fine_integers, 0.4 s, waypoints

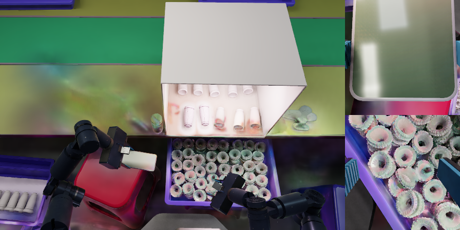R 309 -120 -14, 33 35 -88, 83 -55 10, 66. L 419 261 61, -7 -40 -91, -99 12 2, 80. Camera 74 48 1158, 46 2 -89, 2 -100 -1
30857,-11950,-1366,-25383,-14117,-7124,6582,41942,26052,6132,18533,-20859,3698,7968

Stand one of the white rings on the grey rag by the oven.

31116,-13442,-4910,-29090,-15541,-2429,4863,48937,39419,6929,23959,-16406,4640,3888
